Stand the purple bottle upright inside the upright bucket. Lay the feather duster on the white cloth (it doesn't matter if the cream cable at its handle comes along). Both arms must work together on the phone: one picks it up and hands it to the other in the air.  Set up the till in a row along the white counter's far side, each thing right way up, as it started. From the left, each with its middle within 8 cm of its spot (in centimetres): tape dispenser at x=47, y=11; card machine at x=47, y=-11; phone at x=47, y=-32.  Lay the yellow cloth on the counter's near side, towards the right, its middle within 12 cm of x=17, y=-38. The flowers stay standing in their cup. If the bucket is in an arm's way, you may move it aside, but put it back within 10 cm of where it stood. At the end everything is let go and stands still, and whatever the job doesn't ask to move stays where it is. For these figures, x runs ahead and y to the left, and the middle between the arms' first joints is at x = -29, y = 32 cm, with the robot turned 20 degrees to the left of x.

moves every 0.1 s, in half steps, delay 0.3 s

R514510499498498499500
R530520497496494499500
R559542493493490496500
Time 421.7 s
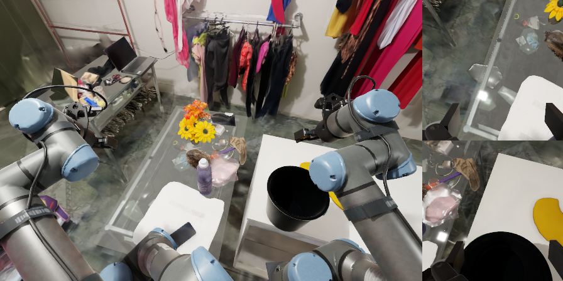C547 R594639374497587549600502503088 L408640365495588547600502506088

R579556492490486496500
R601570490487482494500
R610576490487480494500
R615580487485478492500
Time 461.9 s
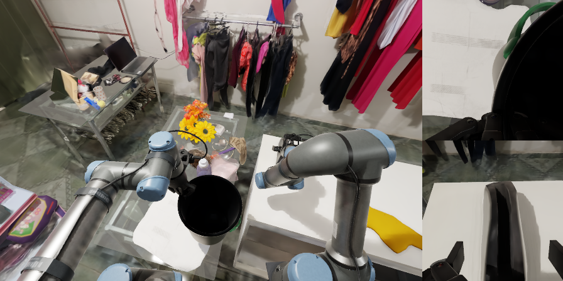C547 R613732443521568570596500471088 L478690344511599496595488471005

R489432480
R484412478501496498500
R469412505500482500500
R456428536500470500500
R437452578497454500500
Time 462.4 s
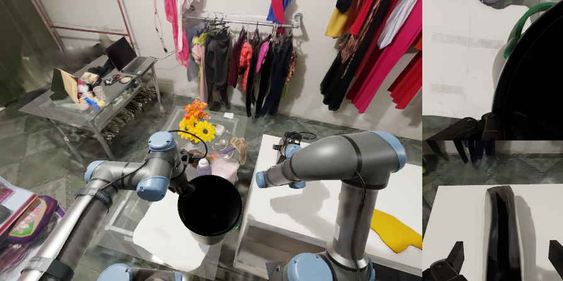C547 R612724440521569570596500471088 L478690344511599496595488471005

R427464601498446499500
R417478616497438500500
R413484615497438500500
R408500608497438500500
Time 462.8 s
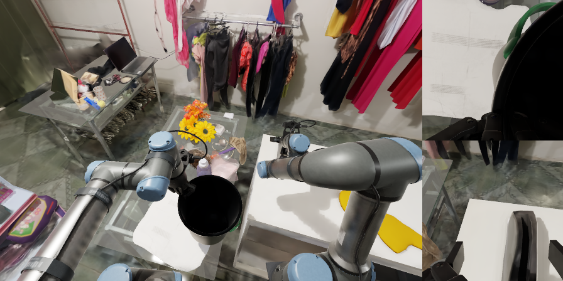C547 R603712448506569572600500492088 L478690344511599496595488471005

R402512603500438500500
R394532591500442500500
R391542583500444500500
R388558570500450500500
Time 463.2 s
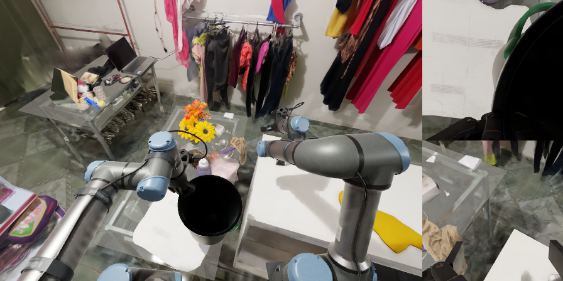C547 R587710469478570568595500532088 L478690344511599496595488471005

R387564566500450500500
R388572559500456500500
R388574559502458501500
R392580557500466503500
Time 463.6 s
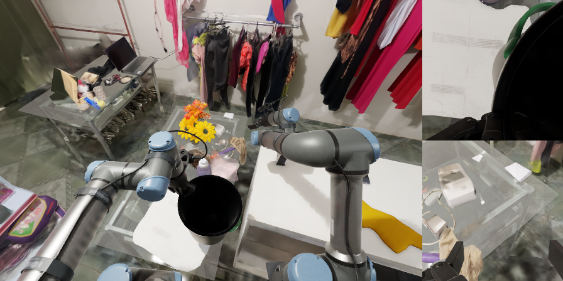C547 R567718484456570556578500562088 L478690344511599496595488471005

R395584557500472500500
R408580550500482500500
R420576547500488500500
R444556534
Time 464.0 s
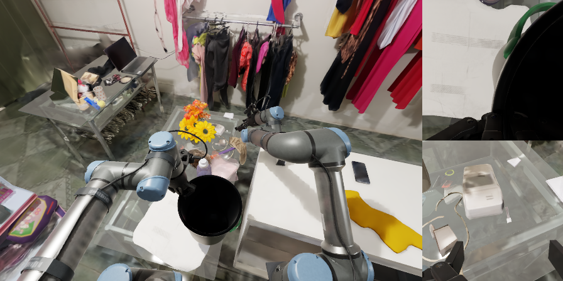C547 R547732495442569543560500580088 L478690344511599496595488471005

R461542524
R484520510
R493508505
hold
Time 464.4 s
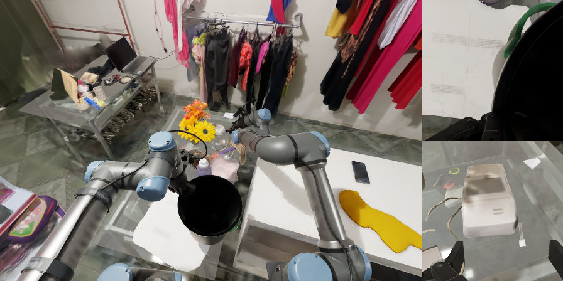C547 R533744503439569539554500584088 L478690344511599496595488471005

hold
R498502499500496497489
R497506497498492496489
R497508497498488496478
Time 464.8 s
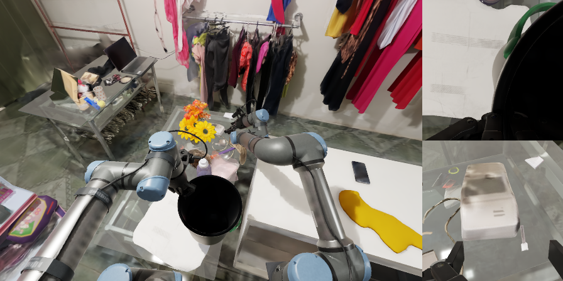C547 R532746504439569539554500584088 L478690344511599496595488471005

R495508496498488496488
R498510496497488495477
R498508496497488495488
R495508496497488495477
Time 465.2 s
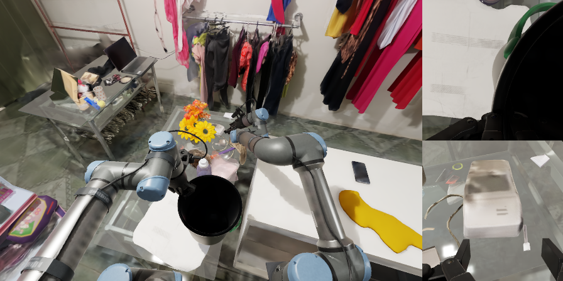C547 R531747503439571535550500587071 L478690344511599496595488471005

R497510495498488496488
R498510496498488496477
R497510495498486496487
R498510496497488495477
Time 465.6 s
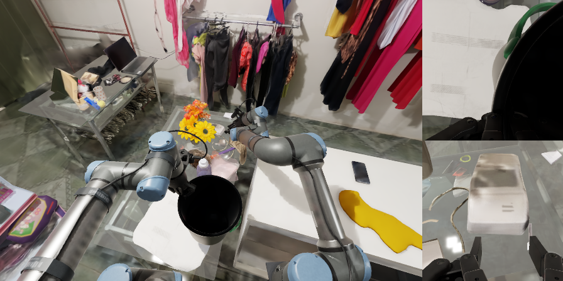C547 R531749502439574529543500590048 L478690344511599496595488471005

R498510496497488495488
R497510497497488495475
R495512496500486494485
R494520498498490496483
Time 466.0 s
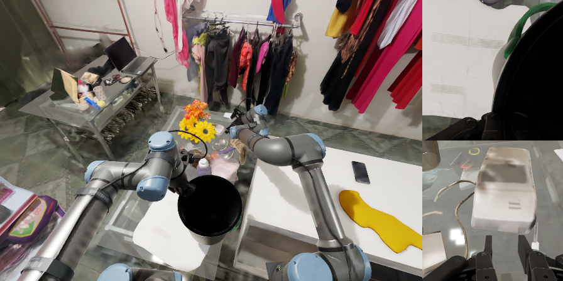C547 R531750501439576523536500593024 L478690344511599496595488471005

R494528500498492496495
R492532509
R491530513
R486520519
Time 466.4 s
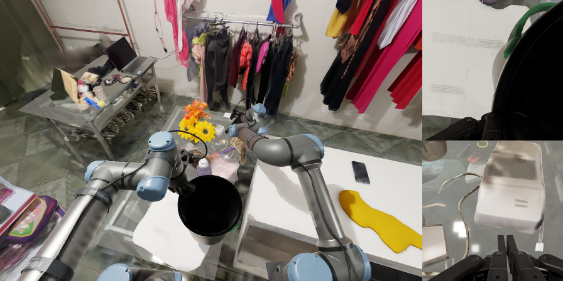C547 R530753501440578518529500596003 L478690344511599496595488471005

R486508522
R483500525
R483500525
R480500525
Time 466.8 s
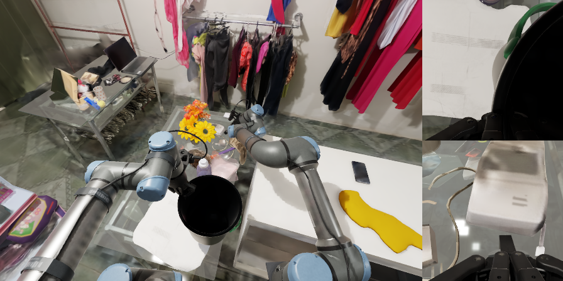C547 R528757503441579517528500596001 L478690344511599496595488471005

R480500525
R482500524
R483502522
R499488507
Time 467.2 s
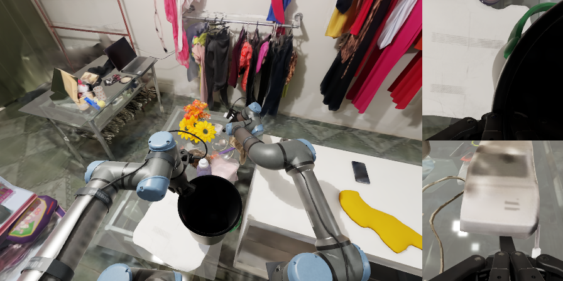C547 R526757508441579517528500596001 L478690344511599496595488471005

R515474492500500503500
R521460482502500507540
R517448486505498512540
R509452487505498515540
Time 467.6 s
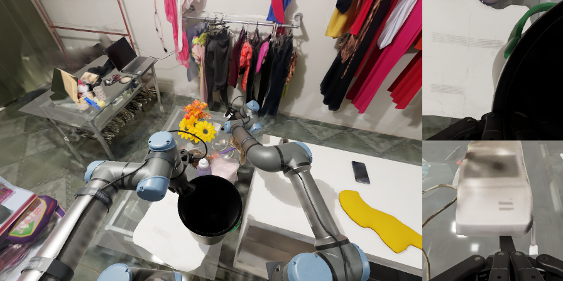C547 R524756511441579517528500596001 L478690344511599496595488471005

R506454487505498515540
R504472493502500510540
R503484497502500504540
R500496500500500500534
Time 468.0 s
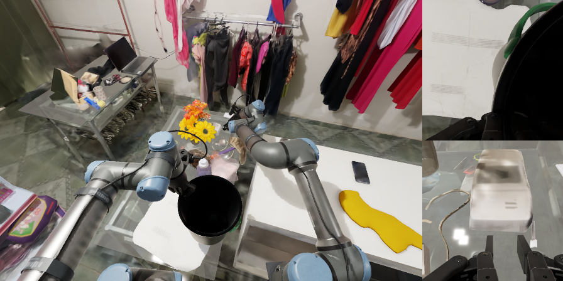C547 R527749508435574518527500596034 L478690344511599496595488471005

R500498500500500500520
R499496502500500500508
R499494502
hold
